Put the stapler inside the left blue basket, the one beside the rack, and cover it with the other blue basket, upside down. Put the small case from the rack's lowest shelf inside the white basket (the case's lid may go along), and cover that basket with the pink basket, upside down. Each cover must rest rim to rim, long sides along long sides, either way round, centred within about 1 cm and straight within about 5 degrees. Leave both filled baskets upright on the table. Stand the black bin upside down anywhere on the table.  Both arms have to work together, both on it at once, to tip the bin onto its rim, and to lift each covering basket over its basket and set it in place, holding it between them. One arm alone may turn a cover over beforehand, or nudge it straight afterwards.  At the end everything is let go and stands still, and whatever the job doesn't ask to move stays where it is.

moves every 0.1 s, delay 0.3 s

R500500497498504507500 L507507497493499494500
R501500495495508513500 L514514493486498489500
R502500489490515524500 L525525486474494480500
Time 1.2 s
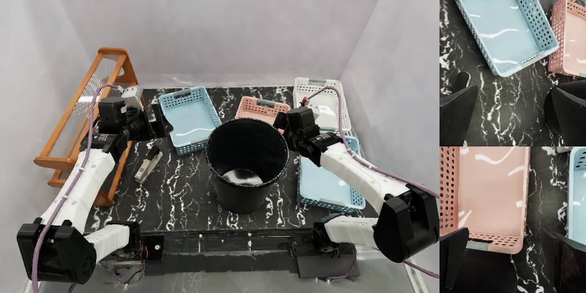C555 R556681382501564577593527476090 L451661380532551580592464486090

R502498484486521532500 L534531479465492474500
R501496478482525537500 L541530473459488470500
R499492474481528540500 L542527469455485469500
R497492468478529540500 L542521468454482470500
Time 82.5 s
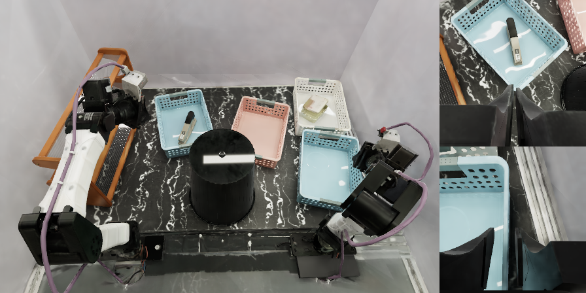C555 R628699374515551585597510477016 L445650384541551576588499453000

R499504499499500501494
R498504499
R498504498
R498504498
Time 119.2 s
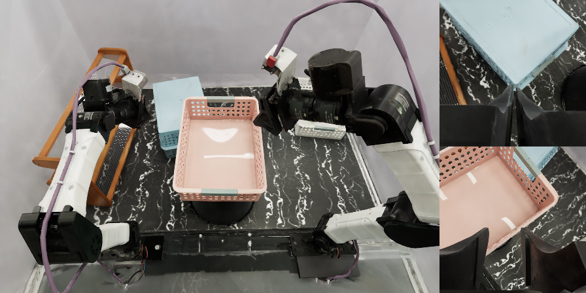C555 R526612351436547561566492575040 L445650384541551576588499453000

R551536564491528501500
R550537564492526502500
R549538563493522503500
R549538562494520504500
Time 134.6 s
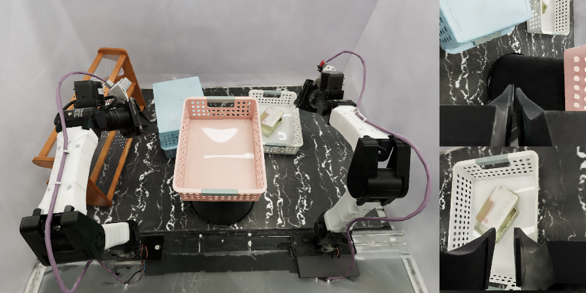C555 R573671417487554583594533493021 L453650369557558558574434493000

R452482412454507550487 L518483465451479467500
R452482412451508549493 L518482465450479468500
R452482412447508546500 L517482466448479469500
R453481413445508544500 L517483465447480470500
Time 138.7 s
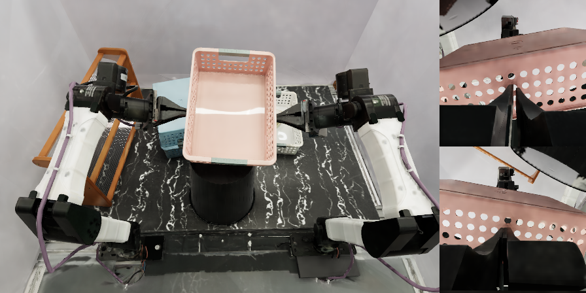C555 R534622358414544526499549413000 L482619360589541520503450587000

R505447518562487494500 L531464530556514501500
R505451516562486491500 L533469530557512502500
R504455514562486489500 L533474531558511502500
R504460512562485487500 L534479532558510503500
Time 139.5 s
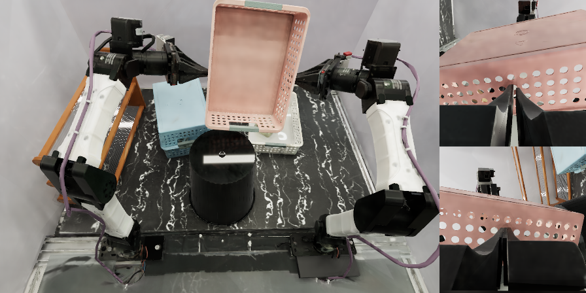C555 R546610381419523553513597478000 L494604380594523527519403518000

R501481508560483479500 L541495534560507506500
R500489508559483477500 L542501533559507506500
R500495509558483476500 L544504532559507507500
R499503510557482476500 L546510530559507507500
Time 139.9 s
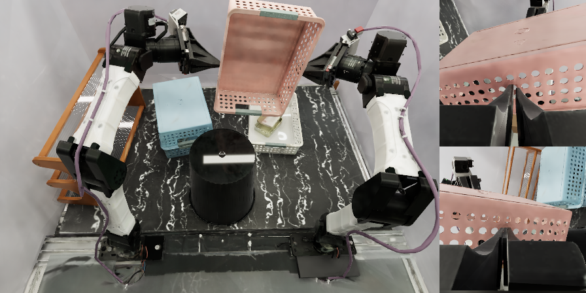C555 R553610391420514558530593520000 L501604389594517528525407473000

R499508511556482475500 L549511528559508508500
R499513511555483474500 L550514527559509508500
R498515510554483474500 L552516526559509509500
R498516510554484473500 L552519525559509510500
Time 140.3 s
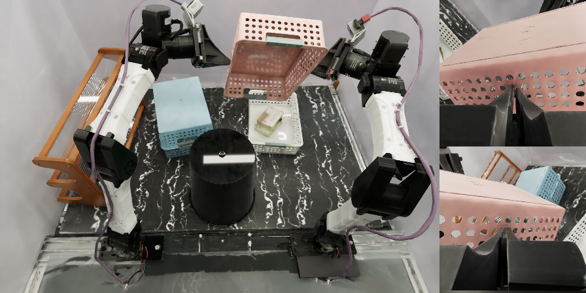C555 R559616399419506559546569556000 L508611399595515528530430435000

R497518511553484473500 L553519524559509510500
R498519512553486472500 L554518522559509510500
R498520513552487472500 L555516520559509510500
R498522513552488472500 L556515518559509511500
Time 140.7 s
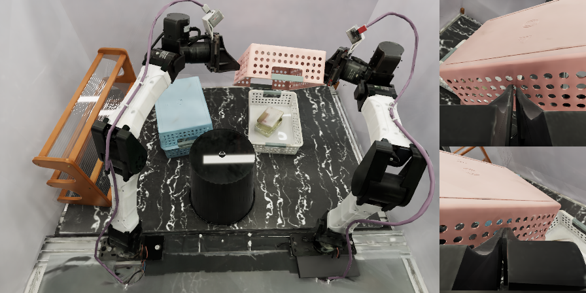C555 R566628408418503558556531577000 L516623409595517528532467411000

R498522514551489472500 L556516517558509512500
R496527514548490473500 L557524514553510515500
R494530513545490474500 L557531511549511517500
R487529505532489481500 L554527504537511514500
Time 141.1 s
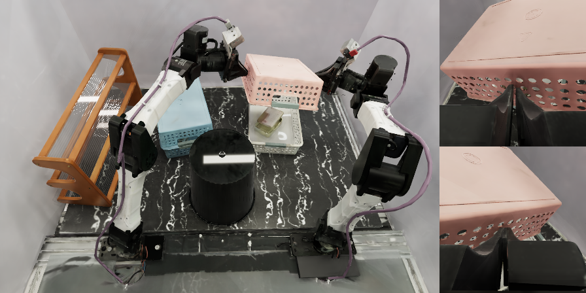C555 R573641416418501558557487581000 L524635417593522530528511405000

R480526499521488487500 L551517494527511510500
R475508494515487492500 L545496486519511503500
R472494492513487494500 L542478481516511498500
R472485492511487495500 L541467478514512494500
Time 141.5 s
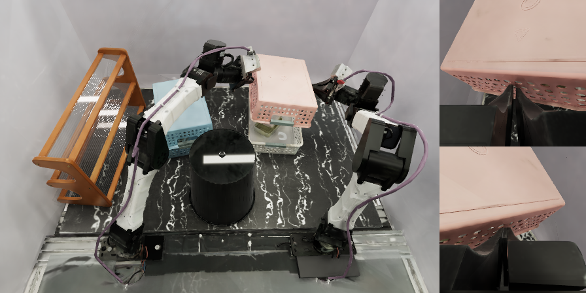C555 R580658423420502560553457573000 L531653425588532534517546413000

R471485491510487496500 L541464478513512492500
R471486490508487497500 L540466478512511492500
R471486490507487498500 L540468478511511492500
R471487490507487498500 L540468478511511492500
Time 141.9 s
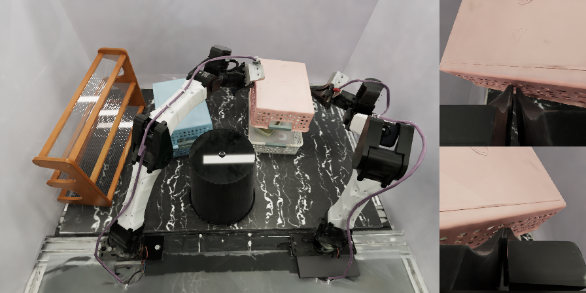C555 R580661423420502560551451571000 L531658426585538536513551415000

R471487490507487498500 L540468478511511492500
R471488490506487498500 L540468478511511491500
R471489489505487498500 L540468478511511491500
R471490489504487498500 L540468478511511491500
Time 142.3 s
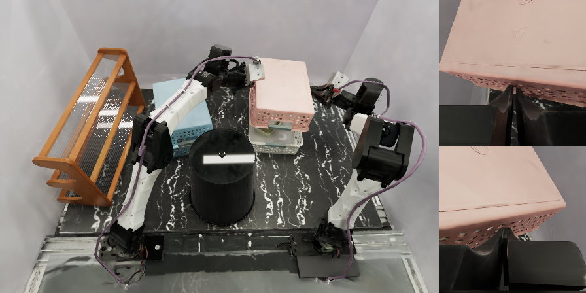C555 R580661423420502560551449570000 L531657427585538536513552415000

R471490489504487498500 L540468478511511491500
R473498488504486499500 L541478480510511491500
R476506488503486499500 L542488481509511491500
R476514488503486499500 L543496482509511491500
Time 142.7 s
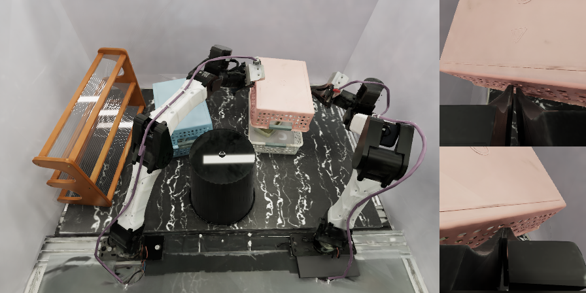C555 R580661424420501560551449569000 L531657427585538536513552415000

R476519488502486500500 L543500482509511490500
R476518488503487500500 L543497483509511490500
R475516489504487499500 L543493483510510489500
R475513489505487499500 L543489483511510488500
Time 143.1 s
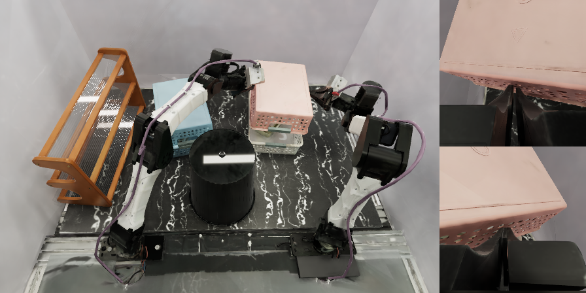C555 R581665423419502559550450571000 L532662427585539535512551415000

R475512489506487498500 L543492483511510488500
R475505488506487498500 L542484482511511488500
R475497489506488498500 L543473482511511488500
R475490490507488498500 L543466482512511488500
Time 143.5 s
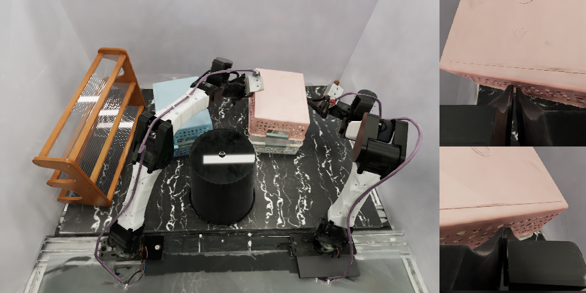C555 R581674423419502559551453572000 L532671427585540535512550414000

R475488490507488498500 L542466481511511489500
R475489490506487498500 L542468480510511489500
R474490490505487499500 L541470480509511490500
R474490490505487499500 L541470479509511490500
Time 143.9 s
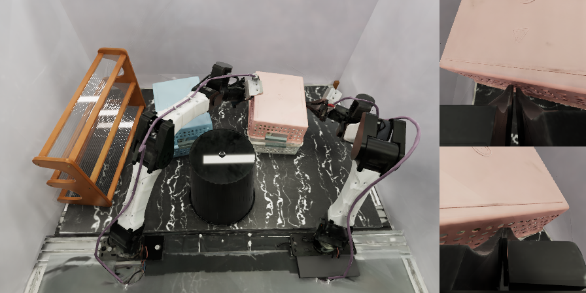C555 R581677422419502559551452572000 L532674427585539536513551415000

R474490490505487499500 L541470479509511490500
R474491490505487498500 L541470479509511490500
R474491490504487498500 L541470479509511490500
R474491490504487498500 L541470479509511490500
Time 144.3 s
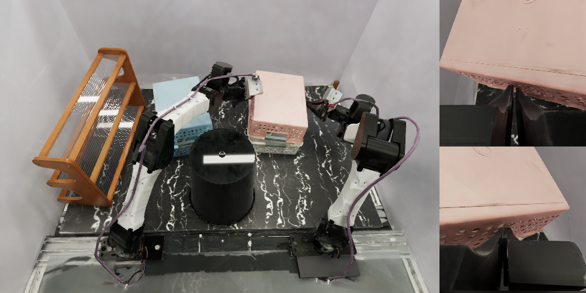C555 R581677422419502559551451571000 L532674428585538536513551415000

R472496492504488499500 L539475481508511489500
R470499494503489499500 L536479483508511489500
R470503495503489500500 L536484483507511489500
R469507494502489500500 L536489483506511489500
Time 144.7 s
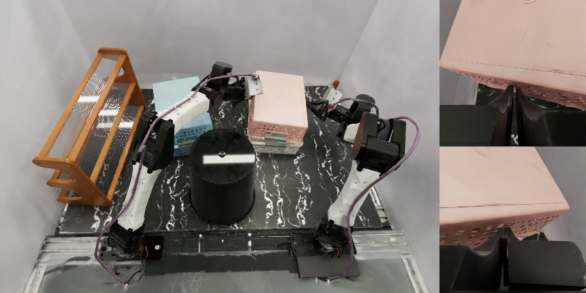C555 R581677422419502559551451571000 L532674428585538536513551415000

R469507495503489500500 L536490483506511489500
R469506494503489500500 L536492483506511489500
R469504495504489500500 L536493483507511489500
R469505495503489499500 L535493483507511489500
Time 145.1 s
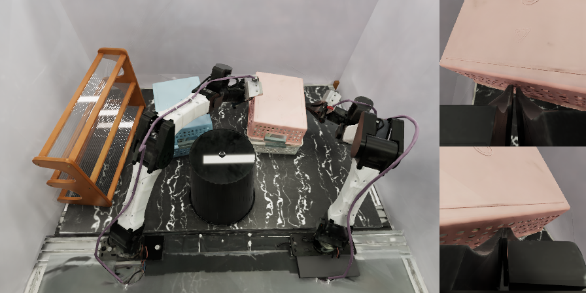C555 R581681422419502559551453572000 L532676428585538536514551415000

R469504494502489500500 L536489482507511490500
R469504493501489500500 L536482482507512490500
R469503493500489500500 L537476483508512489500
R469503493499489500500 L537474482508512489500
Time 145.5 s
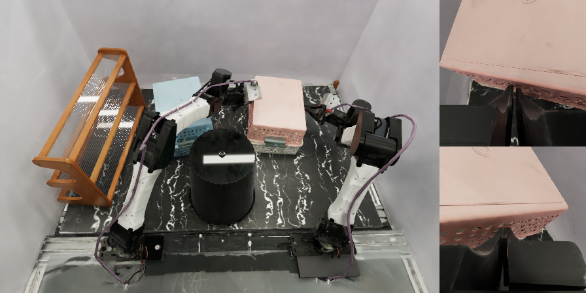C555 R581683423419501558551451571000 L532681428585537536514550415000

R469503492499489500500 L537474482508512489500
R469503492499489501500 L536474482508512490500
R469503492499489501500 L536474482508512490500
R469503492499489501500 L537474482508512490500
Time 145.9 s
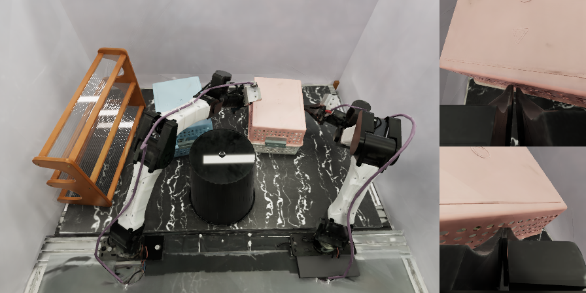C555 R581683423419500558550449570000 L532682428585538536515550414000

R469503492499489500500 L536474482508512490500
R469503492499489500500 L536474482508512490500
R469503492499489500500 L536474482508512490500
R477502494499492500500 L527481487506509492500
R486502497499495500500 L517488493504505495500
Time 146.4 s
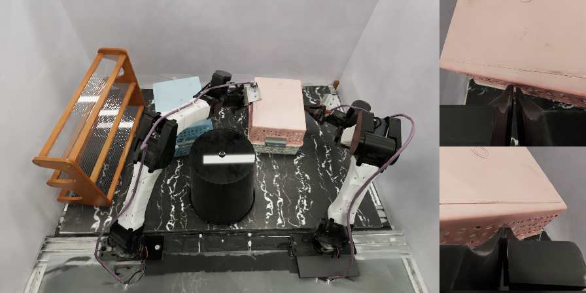C555 R581683423419500558550449570000 L532682428585538536515550414000

R494501498499497500500 L508493496502503497500
R501500499500500500500 L499498499500500500500
R507498498 L493497500
R513497497 L487495500
R517486498 L485481503
R519474501500502501500 L485462506504500497500
R527454503501506502500 L478434511507499495500
R533432505503510502500 L471412514510498494500
R525414504506508500540 L478393511513498493540
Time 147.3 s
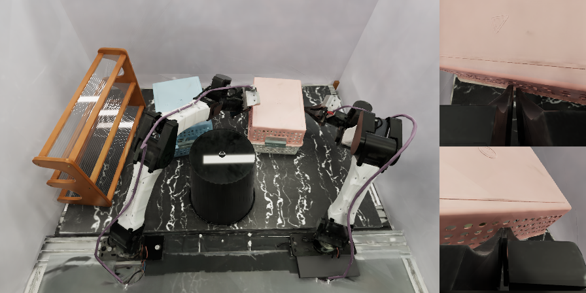C555 R581683421417501555548451573000 L531688424585542531511544411000

R515406502509505499540 L487385506515498492540
R505420502508502499540 L494400502514497493540
R500439502505500500540 L494422500511496494540
R502463503502501500540 L494449501507496496540
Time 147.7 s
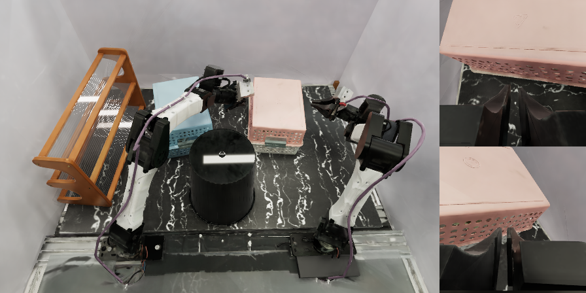C555 R588671421419499558552453572022 L525675426586541532513543411022

R503474504502502501534 L495465503506496498534
R503478503503503500513 L496469505506496498513
R503477504505504499507 L497468507507497497507
R504477504506504498500 L497466508508497497500
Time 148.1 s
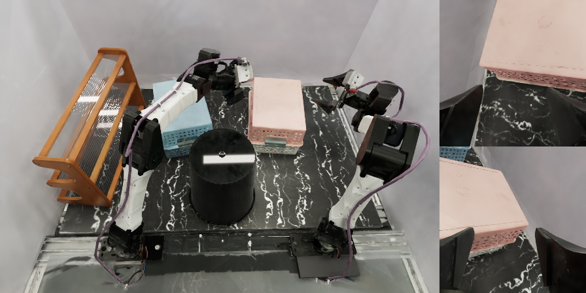C555 R588658420417498556549451572080 L524659425587536534515547413080

R504477505506504498500 L498466508509497496500
R504477504506504498500 L498471507508497497500
R504481504505504499500 L497480506506497498500
R503489503504503499500 L497484505504497498500
